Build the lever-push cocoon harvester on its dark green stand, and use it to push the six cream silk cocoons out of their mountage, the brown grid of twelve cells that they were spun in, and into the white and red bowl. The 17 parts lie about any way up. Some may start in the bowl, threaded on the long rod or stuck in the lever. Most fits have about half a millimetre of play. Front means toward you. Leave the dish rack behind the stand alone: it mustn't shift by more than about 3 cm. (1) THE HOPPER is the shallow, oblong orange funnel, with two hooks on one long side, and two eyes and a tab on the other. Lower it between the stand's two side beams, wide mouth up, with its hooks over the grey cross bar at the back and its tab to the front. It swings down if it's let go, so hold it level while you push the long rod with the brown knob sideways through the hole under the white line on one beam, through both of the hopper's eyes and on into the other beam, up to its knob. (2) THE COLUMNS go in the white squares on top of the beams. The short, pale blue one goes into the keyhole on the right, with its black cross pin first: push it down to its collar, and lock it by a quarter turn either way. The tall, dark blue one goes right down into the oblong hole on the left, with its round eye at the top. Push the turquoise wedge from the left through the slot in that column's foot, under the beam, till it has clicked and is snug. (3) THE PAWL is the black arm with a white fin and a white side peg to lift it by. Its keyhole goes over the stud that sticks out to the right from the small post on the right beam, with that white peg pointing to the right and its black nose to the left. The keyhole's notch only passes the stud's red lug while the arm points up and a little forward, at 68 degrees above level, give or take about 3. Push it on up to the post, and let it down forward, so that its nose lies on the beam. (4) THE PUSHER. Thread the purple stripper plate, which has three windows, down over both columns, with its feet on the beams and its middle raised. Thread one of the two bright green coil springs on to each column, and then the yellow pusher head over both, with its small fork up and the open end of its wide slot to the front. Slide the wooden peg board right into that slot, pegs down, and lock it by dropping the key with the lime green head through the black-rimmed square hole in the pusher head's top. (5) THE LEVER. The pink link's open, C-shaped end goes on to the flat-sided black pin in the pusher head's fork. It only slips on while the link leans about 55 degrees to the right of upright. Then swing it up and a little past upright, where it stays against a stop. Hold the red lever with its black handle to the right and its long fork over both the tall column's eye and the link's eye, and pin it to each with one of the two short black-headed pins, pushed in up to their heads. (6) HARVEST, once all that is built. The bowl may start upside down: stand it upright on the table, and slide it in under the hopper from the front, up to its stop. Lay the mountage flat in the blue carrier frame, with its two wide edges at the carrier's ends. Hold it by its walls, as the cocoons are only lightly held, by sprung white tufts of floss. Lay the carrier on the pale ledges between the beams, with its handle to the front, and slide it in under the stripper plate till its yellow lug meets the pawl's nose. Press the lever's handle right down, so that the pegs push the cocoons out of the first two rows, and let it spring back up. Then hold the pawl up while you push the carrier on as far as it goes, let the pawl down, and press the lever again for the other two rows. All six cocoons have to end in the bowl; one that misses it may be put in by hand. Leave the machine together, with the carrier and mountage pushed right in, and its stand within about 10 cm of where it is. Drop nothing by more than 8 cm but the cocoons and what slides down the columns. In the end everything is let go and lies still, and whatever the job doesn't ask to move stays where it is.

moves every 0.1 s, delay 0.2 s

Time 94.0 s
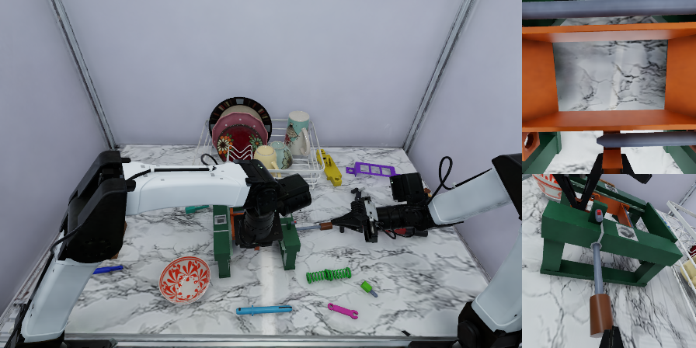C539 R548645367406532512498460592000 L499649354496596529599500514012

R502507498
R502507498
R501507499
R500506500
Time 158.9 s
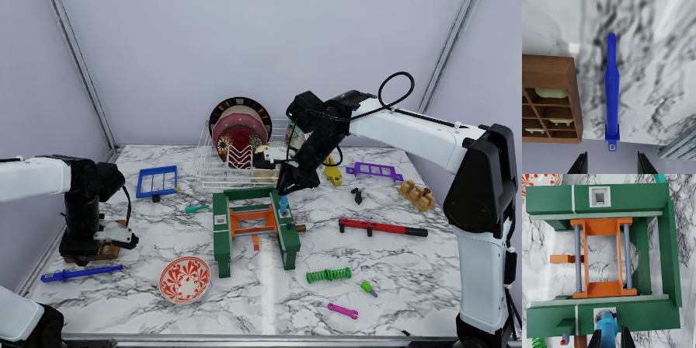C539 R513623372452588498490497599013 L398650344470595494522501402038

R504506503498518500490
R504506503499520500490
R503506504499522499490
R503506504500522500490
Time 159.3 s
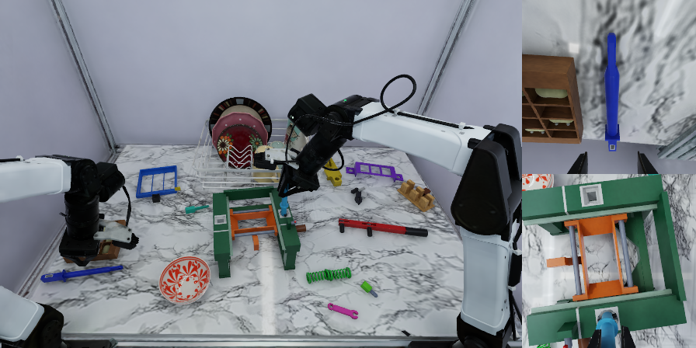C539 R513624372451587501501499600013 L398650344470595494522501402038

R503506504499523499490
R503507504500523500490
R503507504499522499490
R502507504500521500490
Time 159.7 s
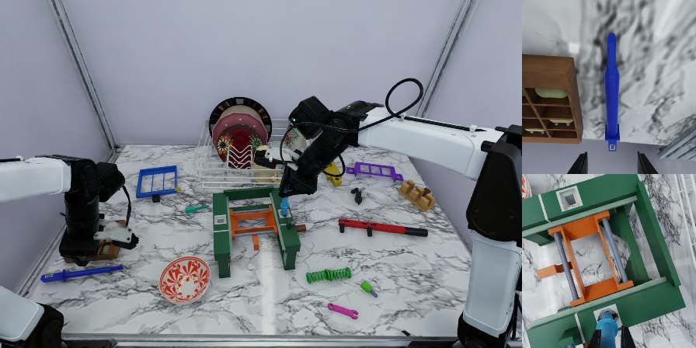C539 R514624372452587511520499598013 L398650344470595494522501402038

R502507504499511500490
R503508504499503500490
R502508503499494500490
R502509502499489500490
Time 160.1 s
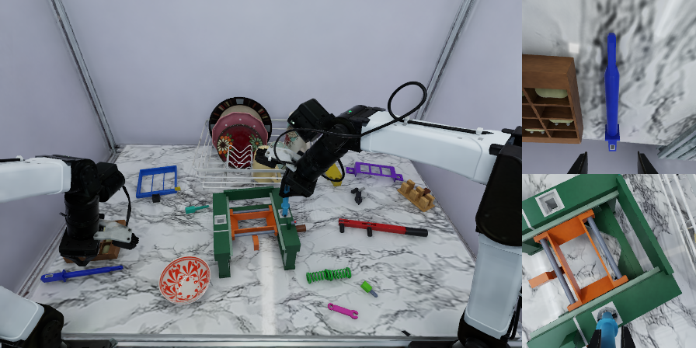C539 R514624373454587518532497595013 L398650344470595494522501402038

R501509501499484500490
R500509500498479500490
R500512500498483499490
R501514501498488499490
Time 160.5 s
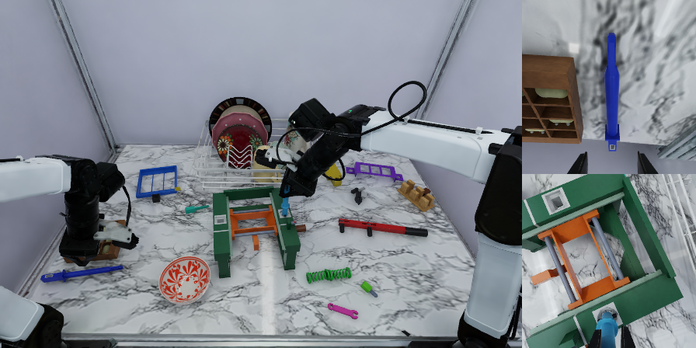C539 R514624372453587515525497597013 L398650344470595494522501402038

R502515501499493499490
R502515501498496500490
R502517502498497500490
R502519502498497500490
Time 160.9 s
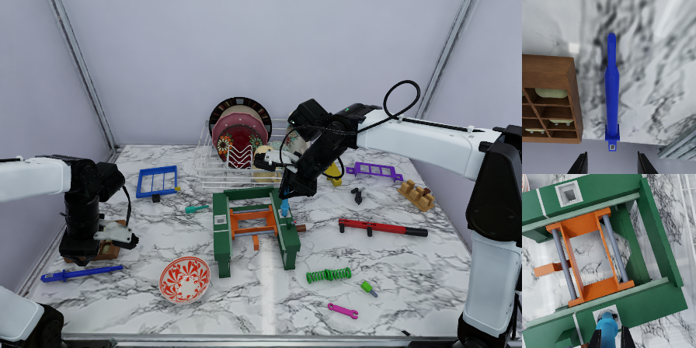C539 R514625372452587510516497599013 L398650344470595494522501402038

R502522502498497500490
R502524502499497500490
R502525502499497499490
R503526502499497499490
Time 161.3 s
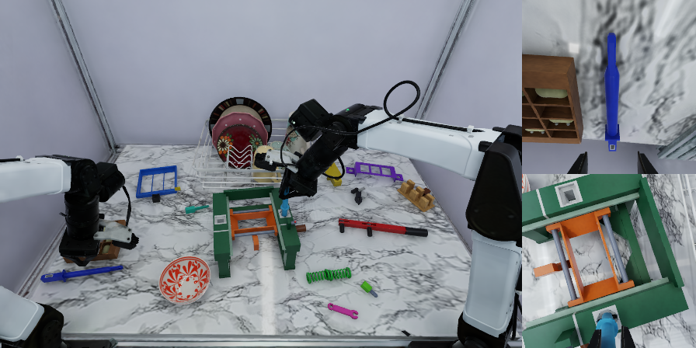C539 R514626372452587509516498599013 L398650344470595494522501402038

R503523502499497499490
R503521502499497499490
R502519502499497499490
R503518502499497499490
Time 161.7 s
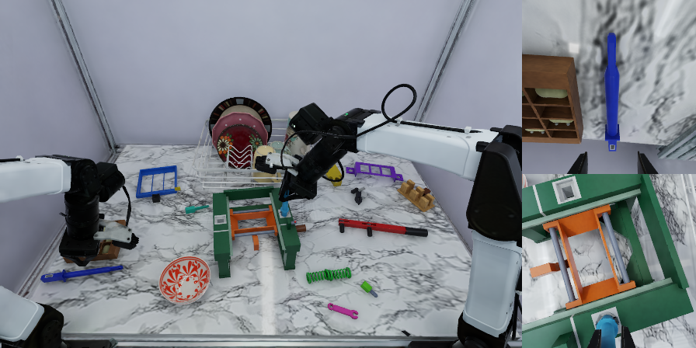C539 R514628372451587509516498599013 L398650344470595494522501402038

R503518502499497499490
R503518502
R500500500500500500490
hold
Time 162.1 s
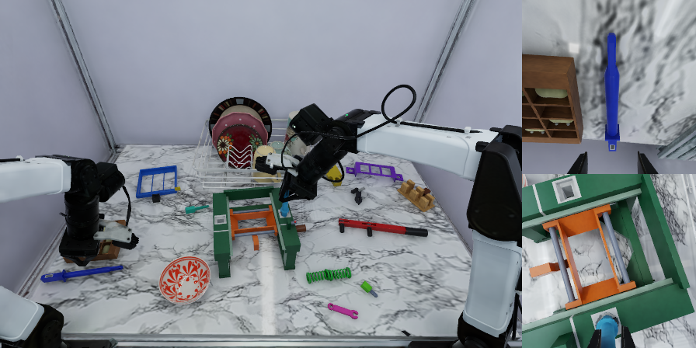C539 R514628372451587509515499599013 L398650344470595494522501402038

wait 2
R500501500500500500514
R500501500500500500512
R500501500500500500511
hold
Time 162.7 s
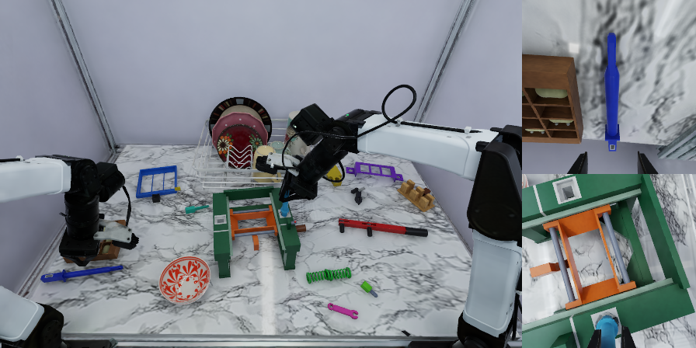C539 R514628372450586508515499599019 L398650344470595494522501402038

hold
hold
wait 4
R500501500500500500475
R500501500500500500475
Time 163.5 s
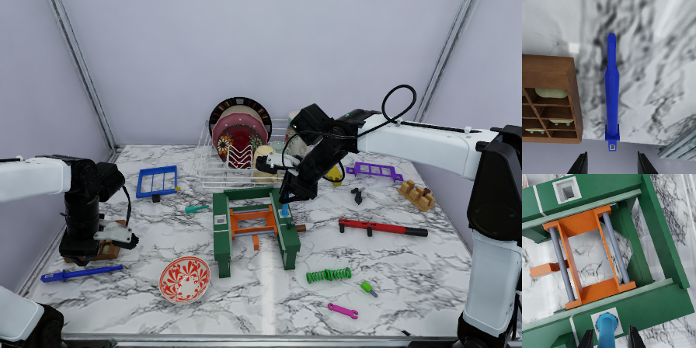C539 R514628373450586509515499599025 L398650344470595494522501402038

R500501500500500500487
R501501500500500500487
R501501500500500500487
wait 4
R500501500500508500490
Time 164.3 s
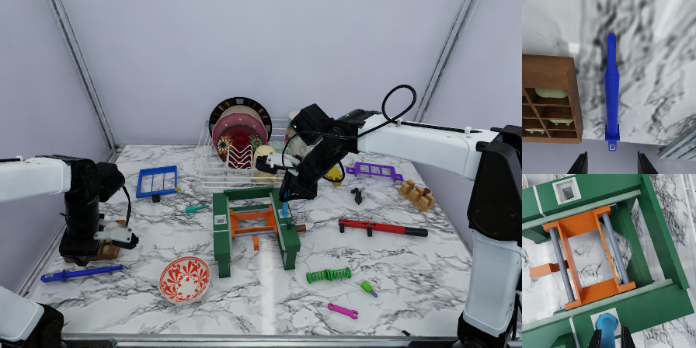C539 R514628373450586509515499599013 L398650344470595494522501402038

R499501500499515500490
R499501501499523500490
R499501502499527500490
R500501503499530500490
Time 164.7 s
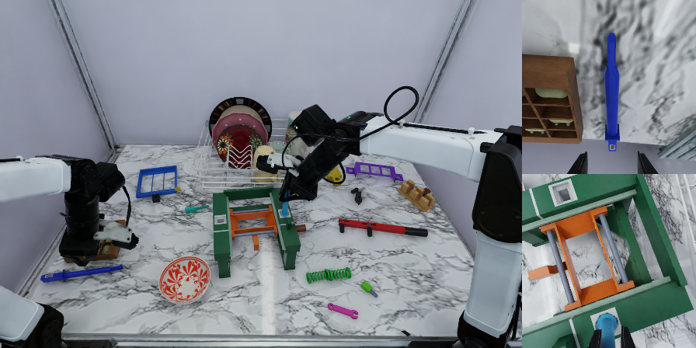C539 R514628373450586512521498598013 L398650344470595494522501402038

R500501504498531500490
R501501505498532500490
R501501505498533501490
R502501504498533501490
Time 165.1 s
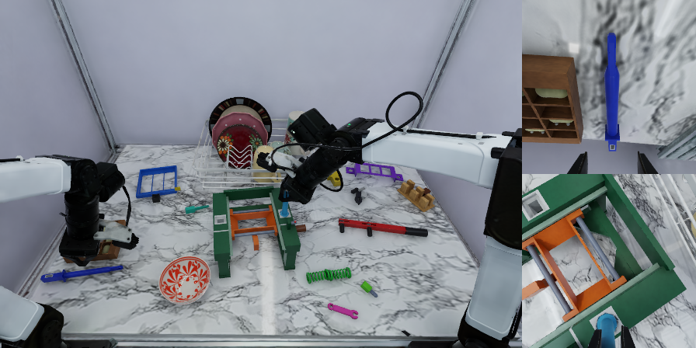C539 R514628373455586525544497590013 L398650344470595494522501402038

R502501504499533501490
R503501504499533502490
R503501504499533502490
R503501504499533502490
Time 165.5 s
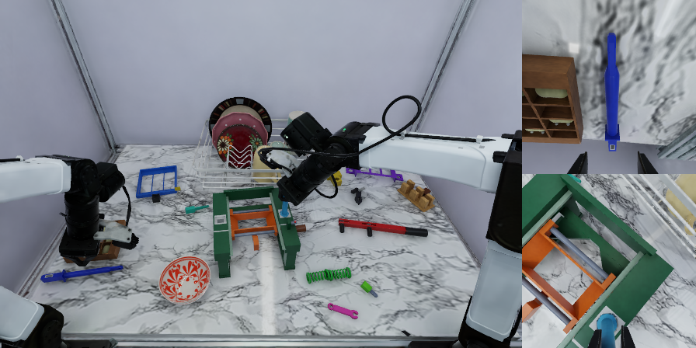C539 R514628374465586537570497572013 L398650344470595494522501402038

R503501504499533502490
R503500504498533501490
R504501504498533501490
R504501504498533501490
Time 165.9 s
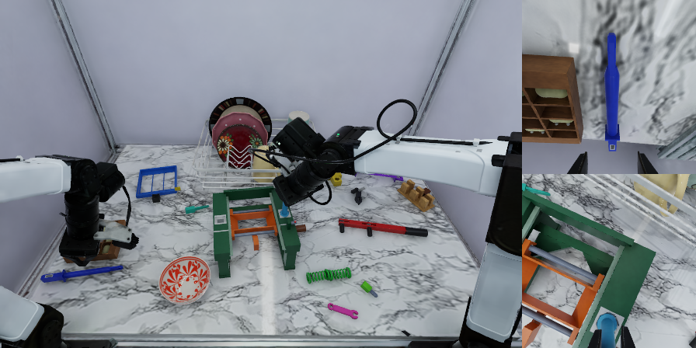C539 R515628374474586545585498553013 L398650344470595494522501402038

R505501503499533501490
R505501503499534500490
R505500502500534500490
R506500502500534500490
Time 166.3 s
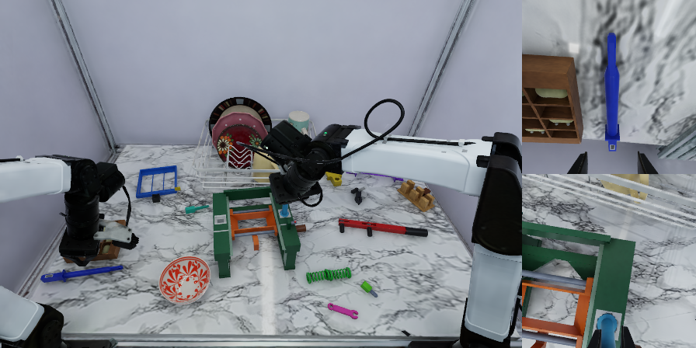C539 R516628375487586549596499528013 L398650344470595494522501402038

R506500502500534501490
R505500502500526501490
R505500501501517500490
R503500501501510500490
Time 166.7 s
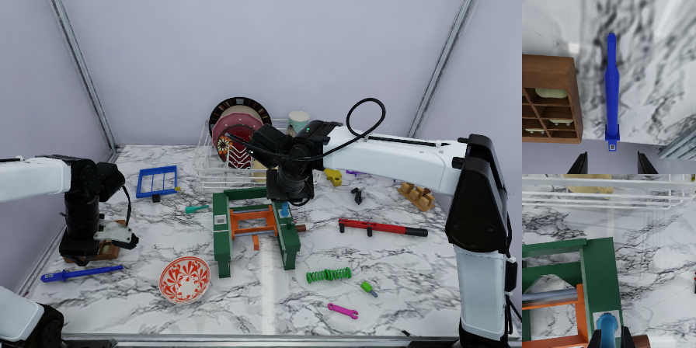C539 R517628375501587550600499500013 L398650344470595494522501402038

R502500501501507500490
R502500501501505499490
R502500501501504499490
R501500501501503499490
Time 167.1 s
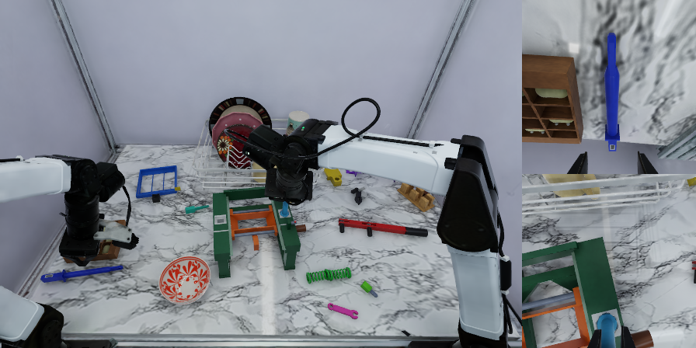C539 R517628375504587550600500491013 L398650344470595494522501402038

hold
hold
hold
hold
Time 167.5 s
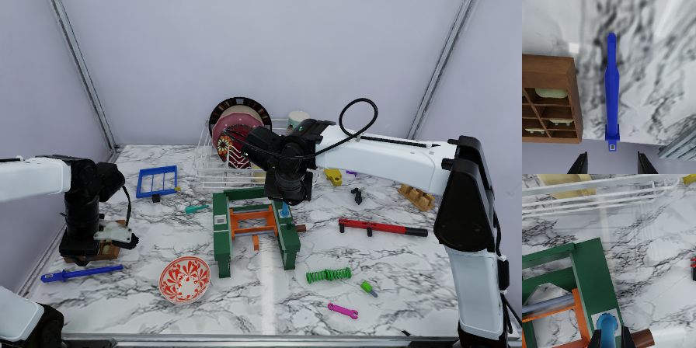C539 R517628375506586550599500488013 L398650344470595494522501402038

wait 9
R501500501500500499514
R501500501500500499514
R501500501500500499513
R500497500
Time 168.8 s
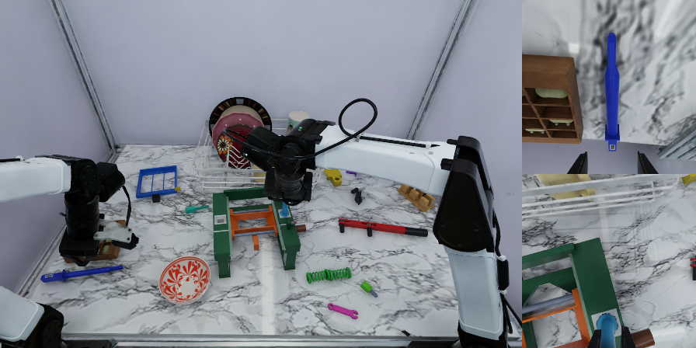C539 R517629375507586550599499488019 L398650344470595494522501402038

R500493500
R500493500
R501494500
R501496499
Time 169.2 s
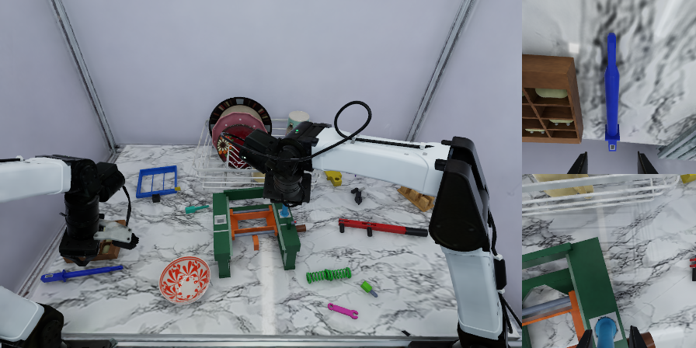C539 R517630376508586550599498487026 L398650344470595494522501402038

R501496499
R501496499 L497512499
R501496499 L494522498
R500496500 L494524498
R500496500 L492525499
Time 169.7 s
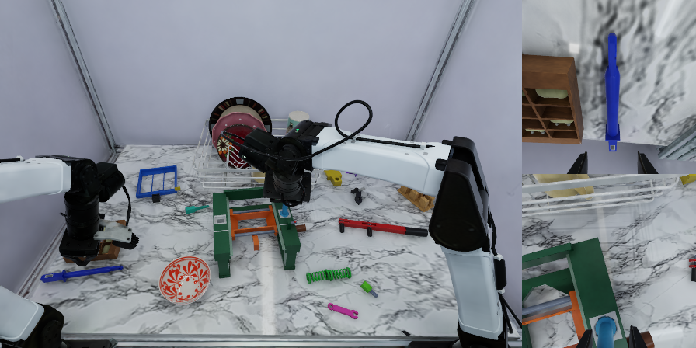C539 R517629376508586550599498488026 L398651344470595494522501402038

R500496500 L493522503
R500496499 L493522502
R500497499 L493520501
R500497499 L494517501
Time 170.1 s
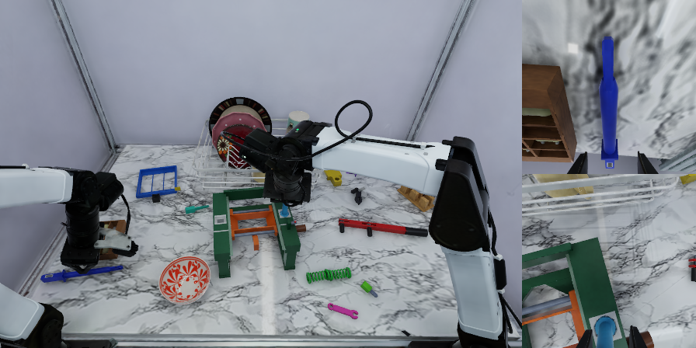C539 R517629375508586550599498488026 L396657343470595494523501403038

L494515501
L495513501
R499503500 L494513500
R499503500 L494513500
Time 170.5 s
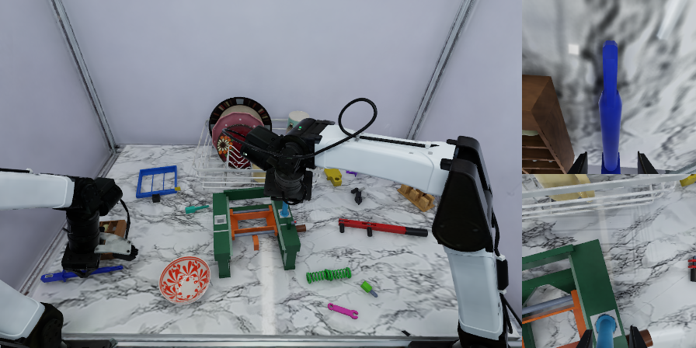C539 R517628375507586551599499488026 L395661343471595494523501403038

R499503500 L494513498
R499503500 L495510498
R499503500 L496507499
R499503500 L496505499
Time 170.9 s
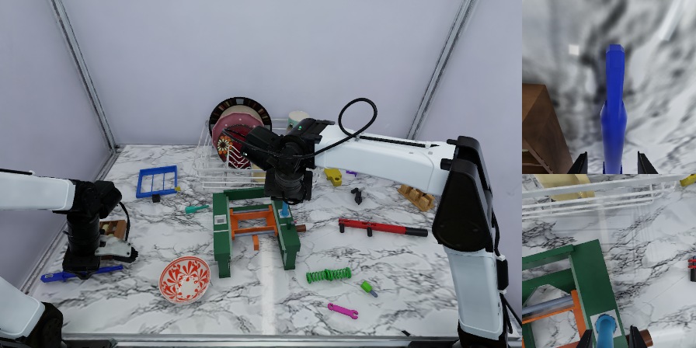C539 R517628375507586551599499488026 L395663344471596495523501403038

R500503500 L496505498
R499503500 L496505498
R499503500 L496505497
R499503499 L496504497
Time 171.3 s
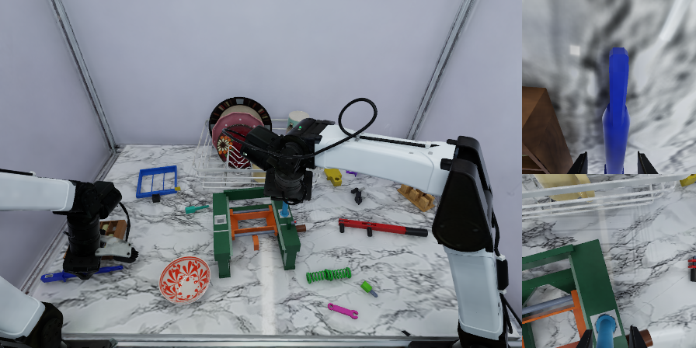C539 R517628375507586551599499488026 L395664344471596495522502403038

R499502500 L497503498
R500502500
R500502500
R500502500
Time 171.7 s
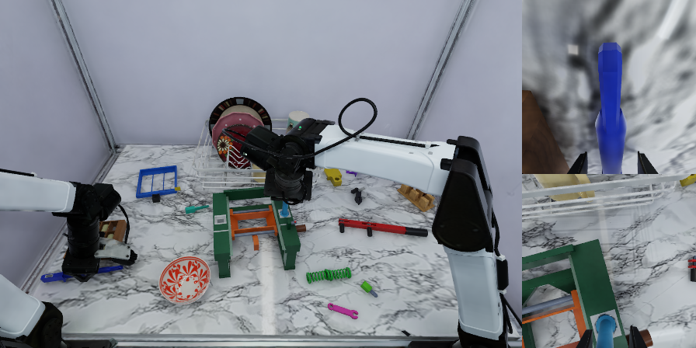C539 R517628375507586551599499488026 L394665343470595494522501402038

R499502500
R500502500
R500502500
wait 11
L500499500500500500462
L500499500500500500462
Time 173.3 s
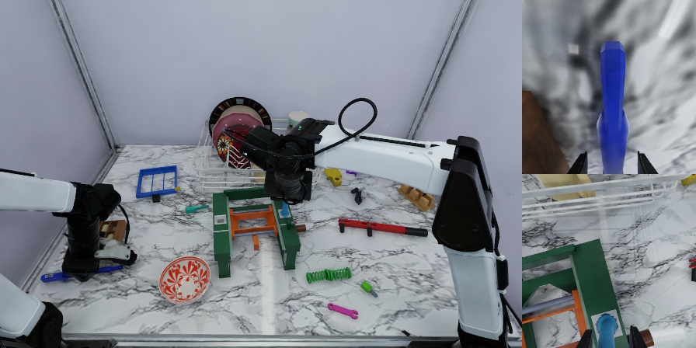C539 R517628375507586550599499488026 L394665343470595494522501402038

L500500500500500500480
L500500500500500500488
L500500500500500500488
L500500500500500500488
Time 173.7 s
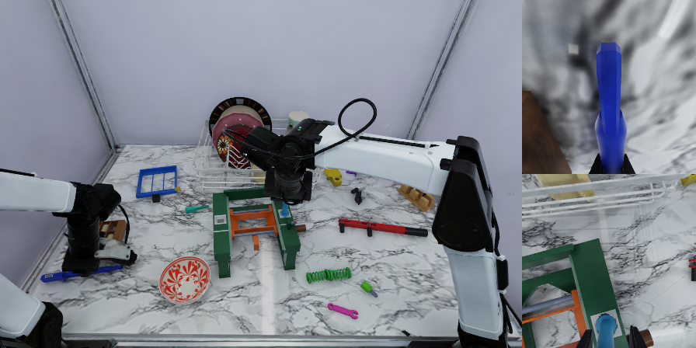C539 R517628375507586550599499488026 L394665343470595494522501402013

L500500500
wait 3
R500490500500500500508 L500491500
R499479500500500500508 L500483500
R502469501500501501505 L504469501501499499490
R504460503 L508456505504499497490
R515462507497503504500 L519453512511497491490
R525466511493505505500 L528459511514494486490
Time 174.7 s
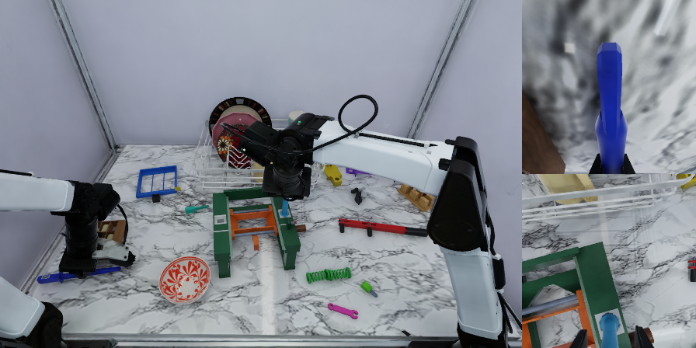C539 R516623376506586551599501488034 L394660343470595493522500402013

R535476518489508507500 L534469508514494482490
R540480520487508508500 L537475509513494481490
R535486516488507508500 L534479511512494482490
R533493514487506509500 L536478515512495481490
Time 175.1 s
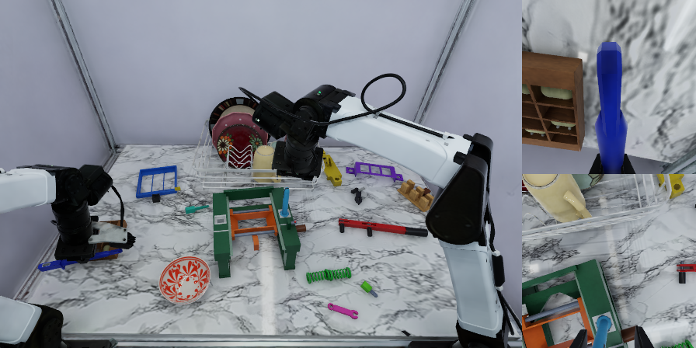C539 R523615382504588547598506481034 L398651345478598504526509404013

R531497514487506511500 L538476517513495480490
R526498513488505511500 L536476517513496480490
R527501516489505513500 L538474518514496479490
R526504517489505514500 L540473520514497478490
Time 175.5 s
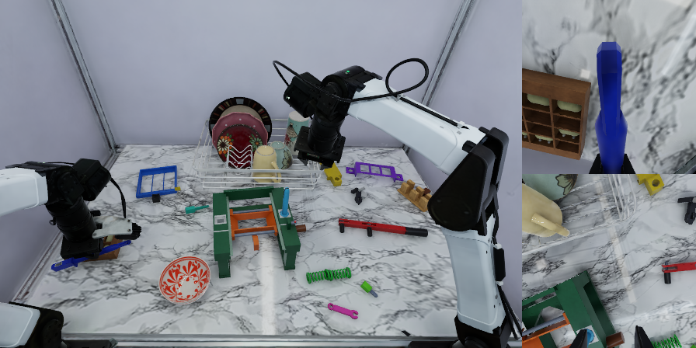C539 R535614389500593536595511471034 L405648345491599510532513406013

R523506515490505514500 L540473522514497479490
R524511516490505514500 L542470525515498478490
R523517516490505514500 L543468525515498477490
R521519516490505514500 L543467525515499476490
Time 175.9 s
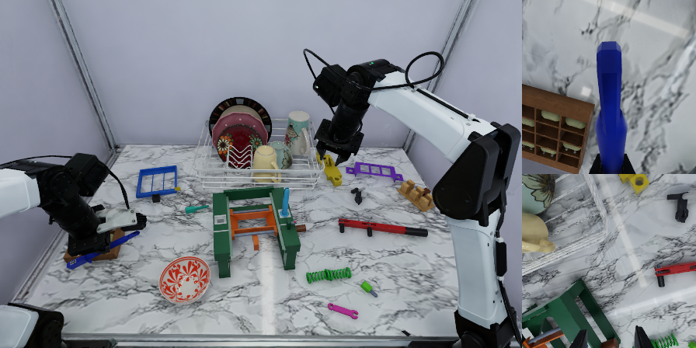C539 R546615395492596526590518461034 L413644347505598518537514408013

R523521518492506515500 L544465526515500475490
R523521518493506516500 L545463526514501475490
R523520517494505517500 L546462526514501475490
R523518517496506517500 L548459526514502474490
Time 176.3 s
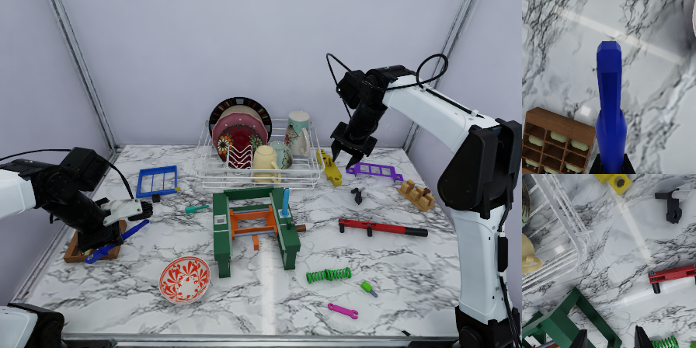C539 R557624401483597516583523449034 L422640350521594526542515411013

R523518517497506518500 L548457525514503473490
R523520515497506517500 L548456524514503473490
R524518515498506518500 L549453524514504473490
R525519514499506518500 L550452523514505473490
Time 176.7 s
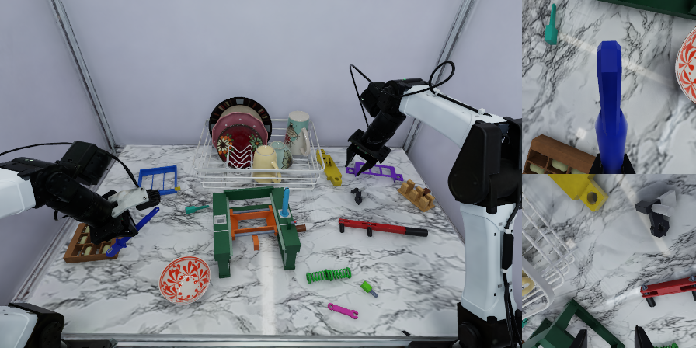C539 R567631405473596512575529441034 L429636354534589530544513411013

R525518513500506518500 L550450523513506473490
R527517511501506519500 L550449523513507472490
R528515510502507520500 L551448522512508472490
R526513509503506519500 L550450520512509473490
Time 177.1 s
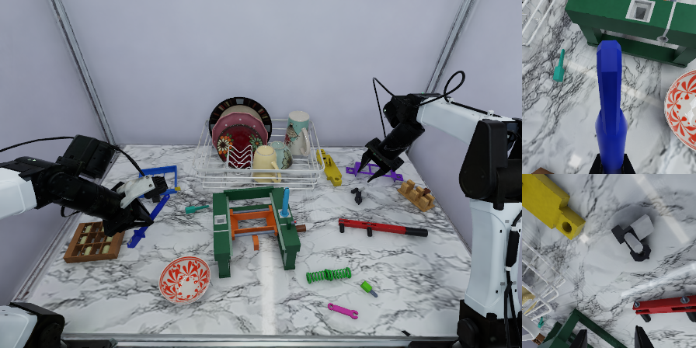C539 R578639408461591511565536433034 L439631357549580534545510411013

R526511507504507519500 L553448519511511471490
R526509507505507519500 L556445518511513469490
R517504505505505516500 L549448516511512473490
R507497506505502511500 L551446514511514472490
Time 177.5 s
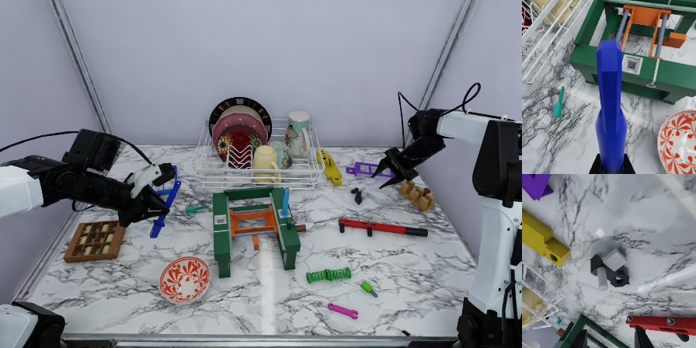C539 R590646409450585515552544426034 L449625361564569535543505410013

R496493506505499508500 L553443512511515471490
R490491504504497506500 L546448510511514475490
R490492502503498505500 L545449508510515475490
R491493501502498504500 L545448506510516474490
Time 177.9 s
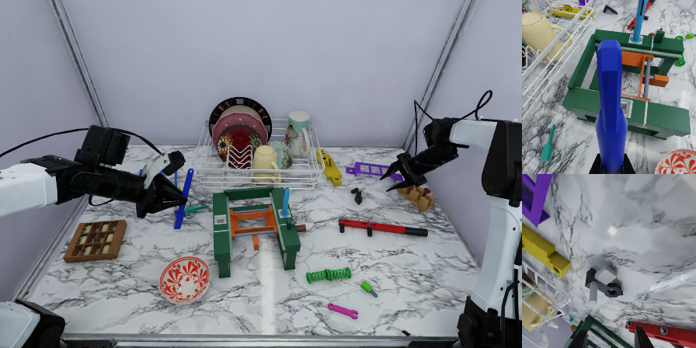C539 R596648410444580520544549425034 L460621364577555530537500407013

R491494501502498504500 L538452504510515478490
R492494501501498503500 L537455502510515479490
R493495501501499503500 L535456500510516479490
R495496500 L530458500510514482490
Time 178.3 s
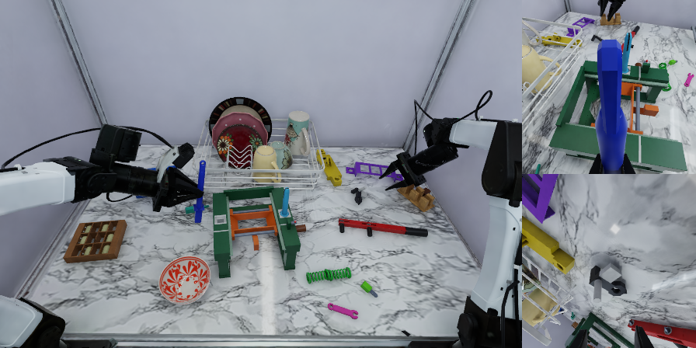C539 R594647411442579521543552426034 L469617366587543524528495404013

R498497500 L526467499510513484490
R500498500 L521472498510511486490
L518473497510510487490
L515480495508509490490
